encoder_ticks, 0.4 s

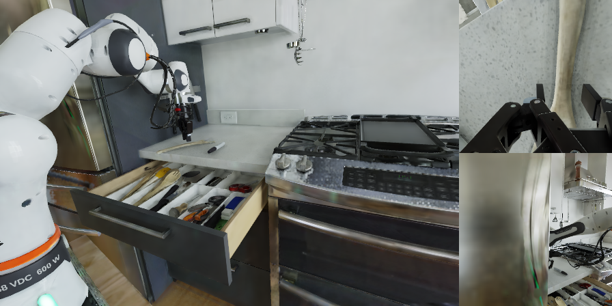R joints 22 47 10 -66 -8 112 49, 660 366 42, -2 -1 -100, 30 95 -2, 46. Camera 13 -510 312, 69 64 -32, 66 -75 -8
2303,2578,2165,1295,1956,3319,2606,46

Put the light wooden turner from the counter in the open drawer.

2304,2603,2164,1287,1952,3362,2605,46
